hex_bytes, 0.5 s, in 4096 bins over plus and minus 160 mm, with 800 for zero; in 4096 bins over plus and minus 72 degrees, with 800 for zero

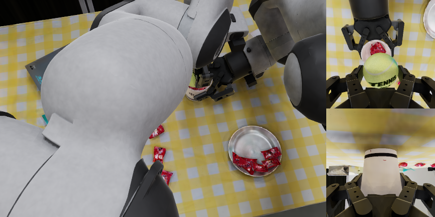R 83 831 438, -88 37 -30, 32 0 -95, 65. L 81 734 426, 0 100 0, 23 0 -97, 61. Camera 880, 0 91 41, 100 0 0

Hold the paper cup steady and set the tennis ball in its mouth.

8008008008008008003E18028018067FF8007FABF8
